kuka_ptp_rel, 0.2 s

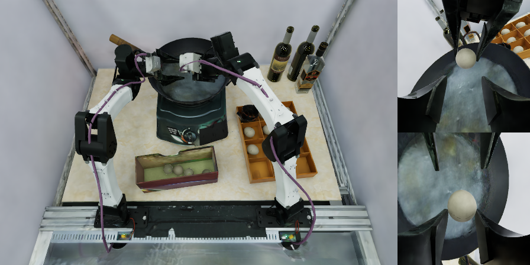R joints 29 120 129 -47 -21 -65, 489 -2 274, 46 68 -57, 80 -4 60, 41. L joints -8 117 93 29 78 23, 484 71 286, 6 -100 2, -88 -6 -47, 58. Camera -154 -25 959, 48 3 -88, 0 -100 -4

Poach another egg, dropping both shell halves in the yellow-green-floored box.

R: PTP_REL {A1 -0.01, A2 -0.21, A3 -0.50, A4 0.33, A5 0.02, A6 -0.01}
R: GRIP(30.0)
L: GRIP(57.8)
